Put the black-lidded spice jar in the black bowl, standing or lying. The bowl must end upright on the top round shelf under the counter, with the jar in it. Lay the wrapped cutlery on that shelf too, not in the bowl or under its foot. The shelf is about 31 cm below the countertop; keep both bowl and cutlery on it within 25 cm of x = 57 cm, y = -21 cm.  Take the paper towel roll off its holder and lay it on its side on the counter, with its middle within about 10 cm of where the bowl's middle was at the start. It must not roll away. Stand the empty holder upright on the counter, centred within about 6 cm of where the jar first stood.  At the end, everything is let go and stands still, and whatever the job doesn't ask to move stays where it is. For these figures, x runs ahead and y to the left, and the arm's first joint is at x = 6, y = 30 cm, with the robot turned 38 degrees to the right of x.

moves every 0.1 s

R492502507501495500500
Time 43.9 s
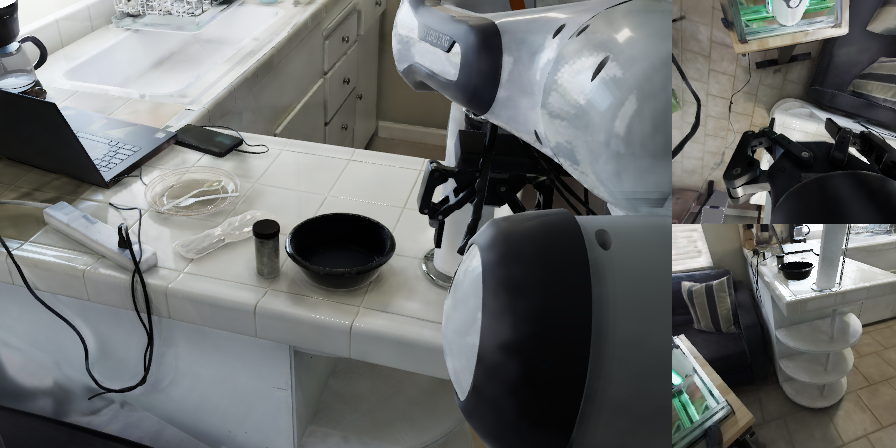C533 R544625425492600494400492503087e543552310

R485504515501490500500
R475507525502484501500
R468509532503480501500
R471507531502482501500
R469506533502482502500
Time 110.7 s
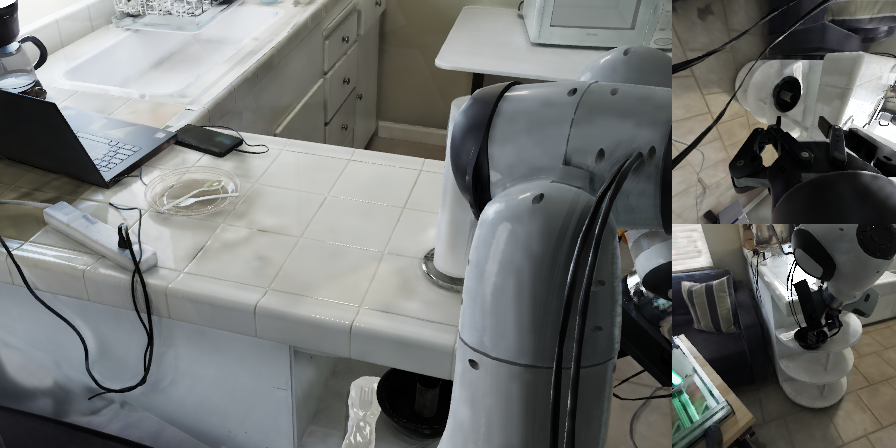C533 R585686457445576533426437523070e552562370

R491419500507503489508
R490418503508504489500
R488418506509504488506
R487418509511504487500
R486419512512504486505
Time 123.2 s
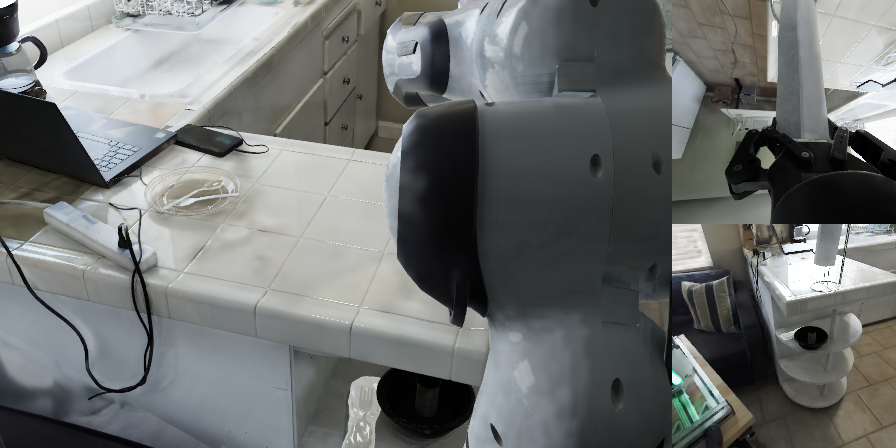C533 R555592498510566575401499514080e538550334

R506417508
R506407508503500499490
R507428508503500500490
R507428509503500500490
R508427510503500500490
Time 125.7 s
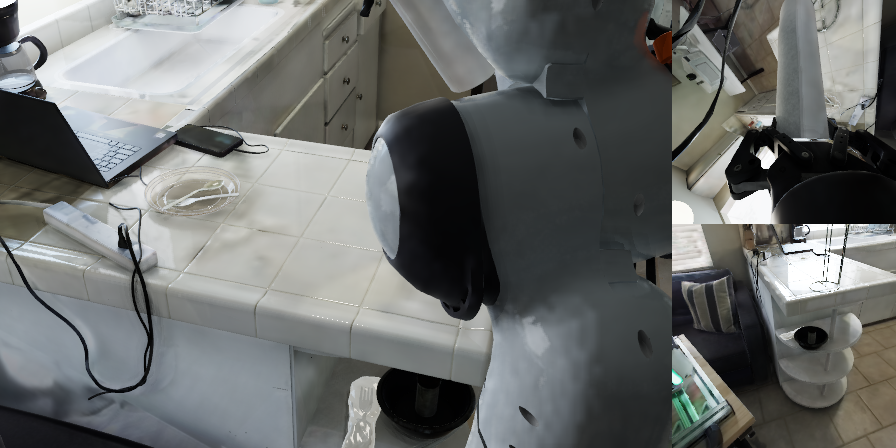C533 R512542487499576565438550440080e535550341

R478497499500483479490
R481500501500482480490
R484503503500482480490
R488507506500482480490
R491512508500482480490
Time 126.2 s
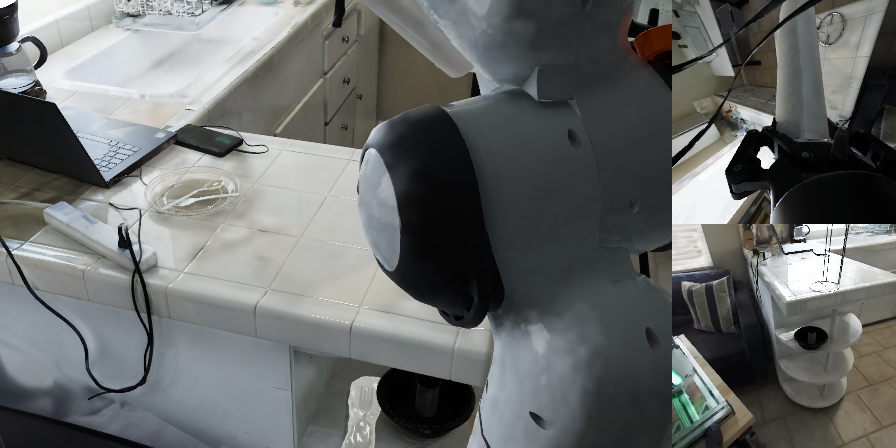C533 R502546483500580560466557425080e534550341

R494518508501482480490
R497522508501482480490
R501527508501482480490
R504528507501482480490
R508531507502481480490
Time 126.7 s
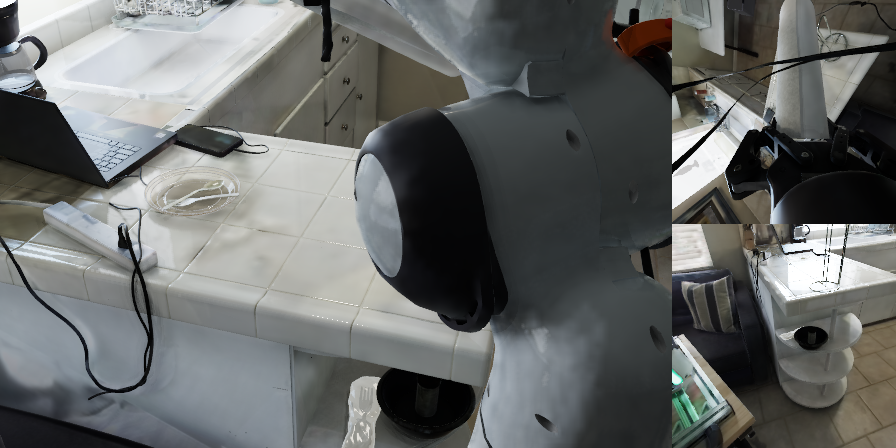C533 R496561481503584554504553416080e533550340

R511533507503481481490
R512521508505487486490
R514522507505487486490
R515524507504486485490
R514516507505489488490
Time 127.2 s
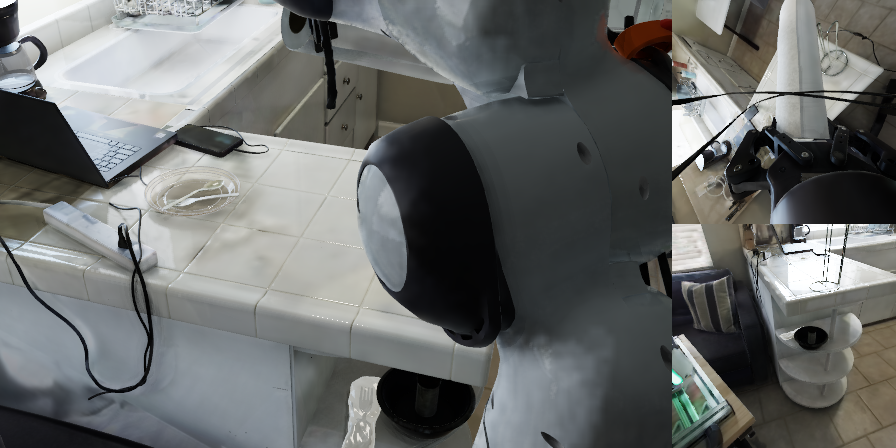C533 R497575480507586551532546417080e533550337

R513520508505488487490
R513524508505486486490
R512517509505488489490
R513521508504487488490
R513524508504485486490
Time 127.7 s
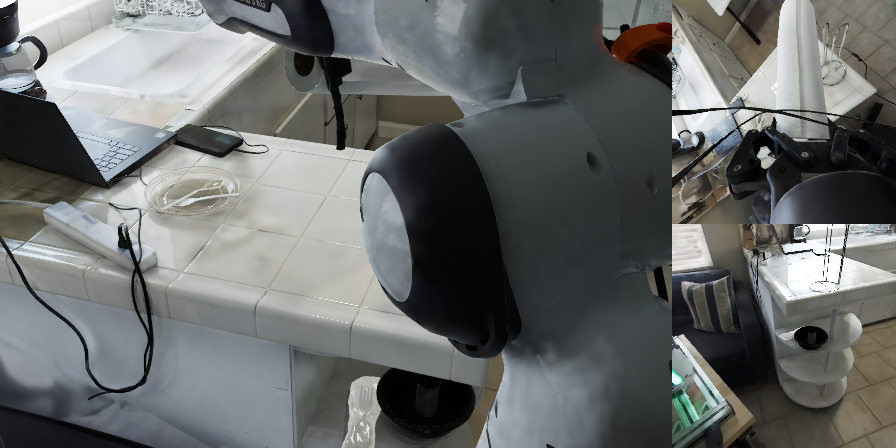C533 R498588479511587549552536423080e534550335

R512516509505488489490
R511520509505487488490
R511523508504485486490
R510516509505487489490
R509520508505486488490
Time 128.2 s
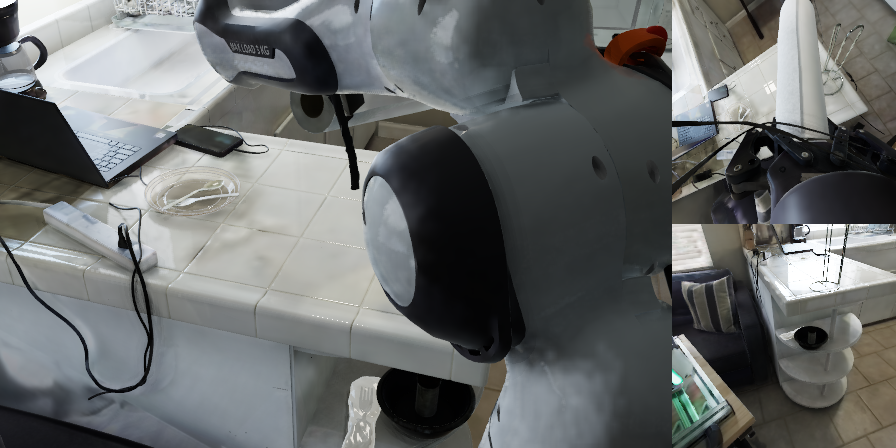C533 R500600478515587547569525432080e534550334

R509523509504484487490
R508515509505487489490
R507520509504486489490
R507523509504485488490
R506519510504486490490
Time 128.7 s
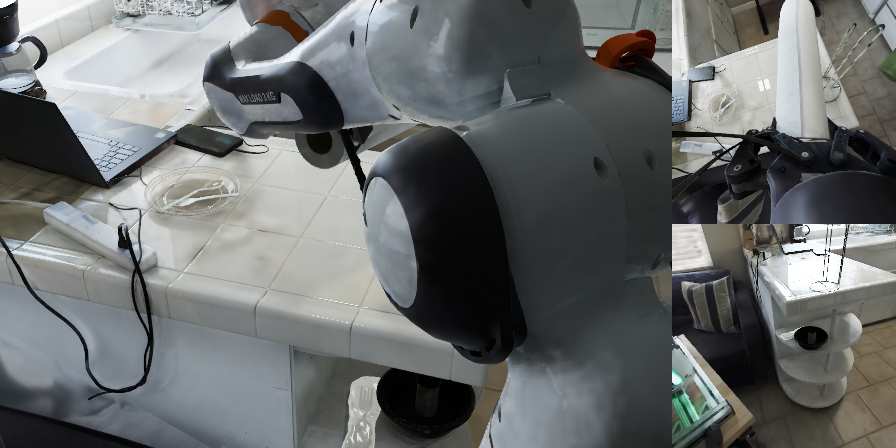C533 R502614476520586547584510446080e534550334

R505523511505488491490
R504527512505489493490
R503532513505489493490
R502526514505491495490
R501527515505493497490
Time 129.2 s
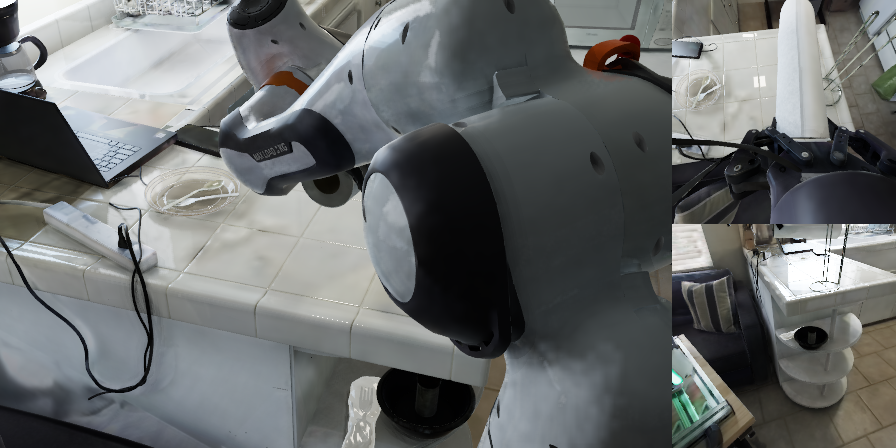C533 R504628475524585548590499457080e534550336

R500529516505495498490
R499534516506496499490
R498527516506497501490
R498529516506498502490
R498530517506499503490
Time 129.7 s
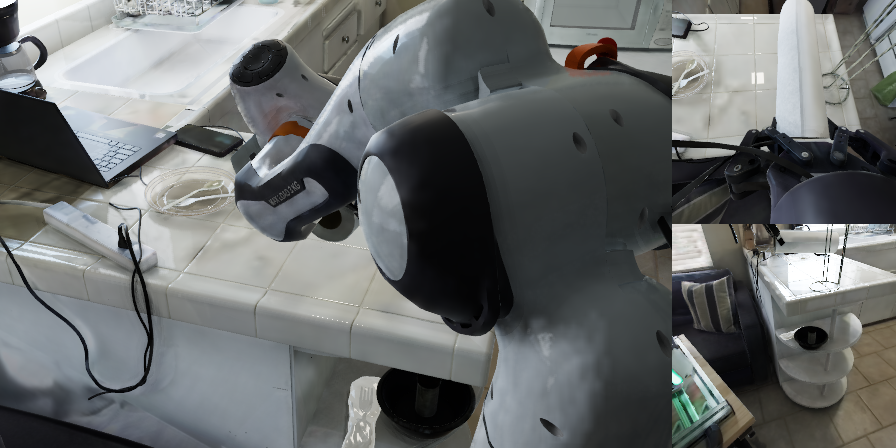C533 R504643474525584548592495461080e533550340

R498535517507500503490
R497529516507500503490
R496531516506500504490
R496531516506500504490
R495530516506500504490
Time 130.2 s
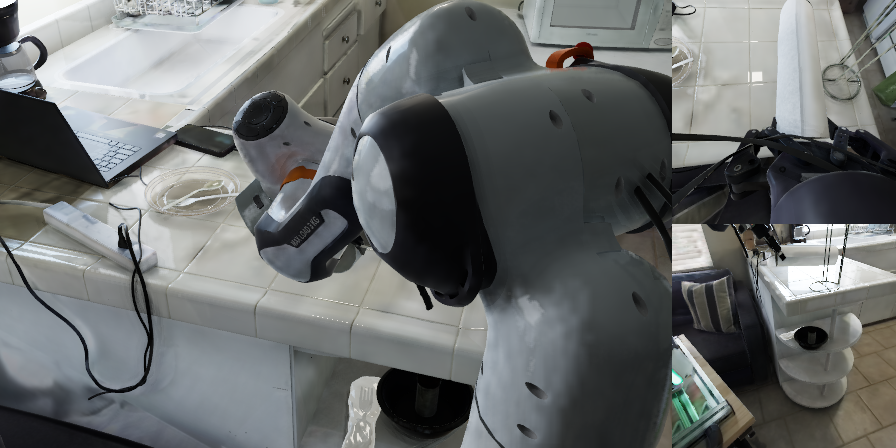C533 R505657475526583549592494461080e533552347

R495521516506500504490
R494518515505499505490
R494514515505499505490
R495512515506499505490
R495508514505499505490
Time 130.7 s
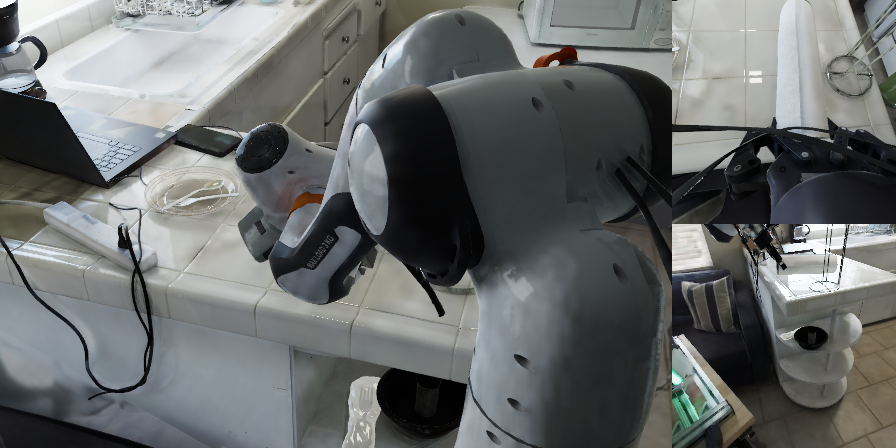C533 R505666475526583549592494461080e532553353

R494507513505499505490
R494505513505499505490
R494506513505499505490
R494505512505499505490
R494506512504499505490
